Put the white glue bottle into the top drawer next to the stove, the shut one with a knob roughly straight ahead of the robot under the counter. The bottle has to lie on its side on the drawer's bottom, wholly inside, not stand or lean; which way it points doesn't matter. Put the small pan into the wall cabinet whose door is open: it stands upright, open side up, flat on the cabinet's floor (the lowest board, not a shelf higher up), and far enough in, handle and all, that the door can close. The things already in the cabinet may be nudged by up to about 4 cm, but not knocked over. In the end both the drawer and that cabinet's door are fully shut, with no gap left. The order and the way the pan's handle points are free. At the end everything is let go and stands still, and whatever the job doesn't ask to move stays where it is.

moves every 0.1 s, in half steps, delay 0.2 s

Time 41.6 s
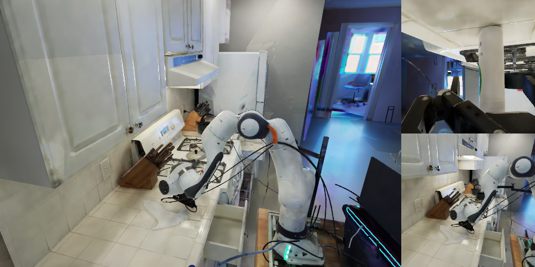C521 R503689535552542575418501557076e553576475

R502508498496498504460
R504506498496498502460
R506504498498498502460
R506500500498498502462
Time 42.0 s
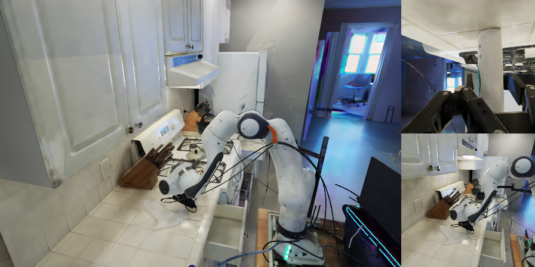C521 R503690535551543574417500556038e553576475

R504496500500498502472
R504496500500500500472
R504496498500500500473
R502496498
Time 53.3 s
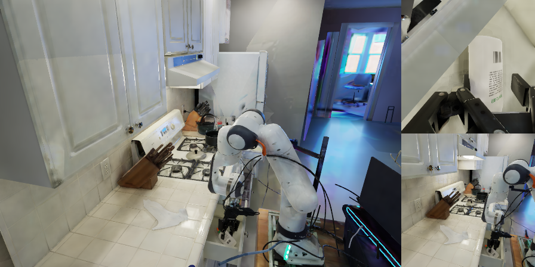C521 R534743480480586452420457458054e547579467

R504498500
R506498500
R506500498
R504500500
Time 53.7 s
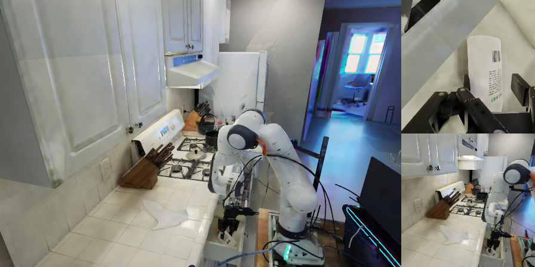C521 R534743480479585452420457458054e548579467

hold
hold
hold
hold
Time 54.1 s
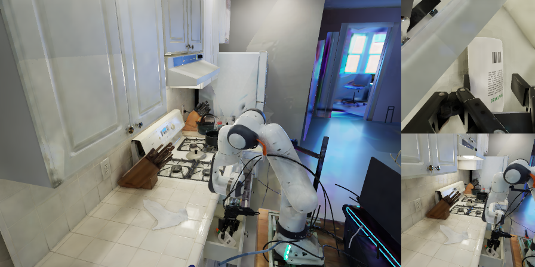C521 R534743480479586453420457458054e548578467

R506478512
R510454524
R519422542
R521396550
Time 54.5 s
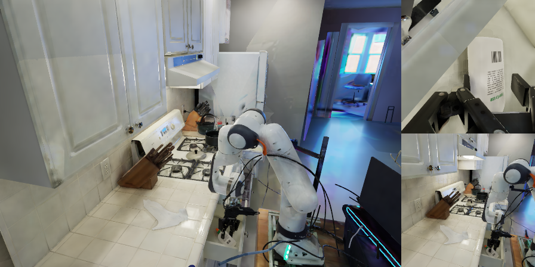C521 R535742482480586453420458457054e551576467

R521378554
R519372550
R523372546498500502491
R529376540496498502491
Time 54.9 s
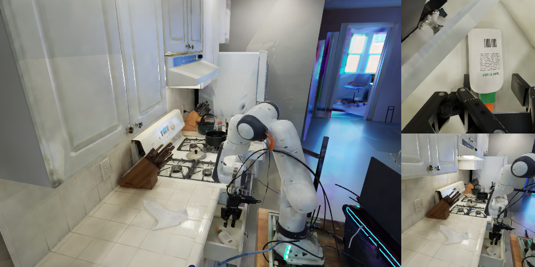C521 R539727493481587454420459456054e565568468

R559398533498482504494
R586416529498468506500
R624440526500450508500
R650456526502438508500
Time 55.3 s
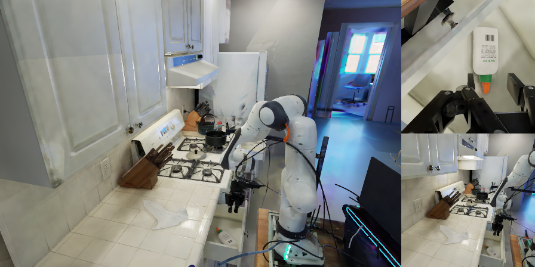C521 R548712501485587454426459447045e587560468

R636492514504436514500
R612524500506440520500
R566552483506454520500
R534574479508464518500
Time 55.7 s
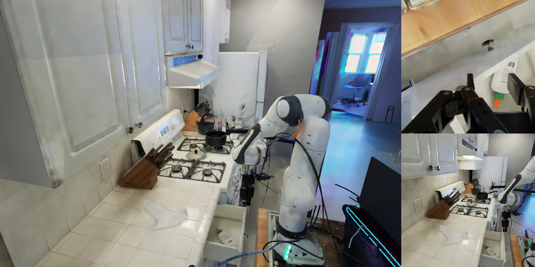C521 R567709504491588454448456427045e601558468

R516582480510474514500
R514588486510478508500
R520582492510480500500
R520576498508482498500
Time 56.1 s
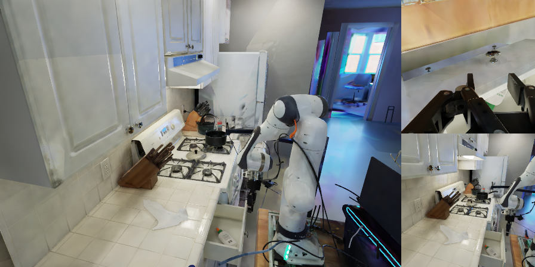C521 R568717499483588456464453420045e595559469

R522556504506486494500
R520536512504490494500
R516520520502492494500
R508512524502496498500
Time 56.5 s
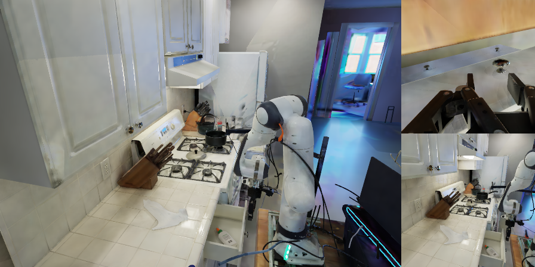C521 R569725496485589457469455416045e582561472

R504508524
R504508520
R504508516
R504508508
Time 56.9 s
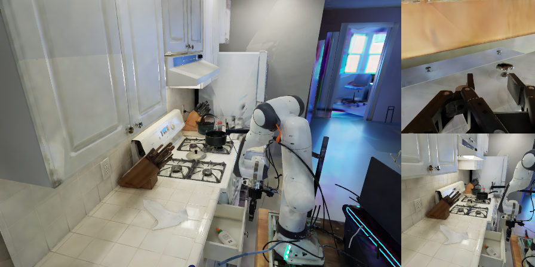C521 R570726498485590458470456416045e579562473

R502506502
hold
hold
R496496496
